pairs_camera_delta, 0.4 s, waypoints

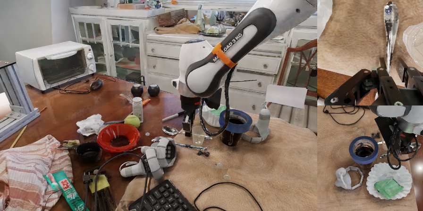R 117 102 794, 3 87 49, -33 47 -82, 24. Camera 511, -1 -87 -50

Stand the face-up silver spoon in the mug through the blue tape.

position x=-4 y=+5 z=+5 rotation rx=+0.6 ry=-0.6 rz=+0.7
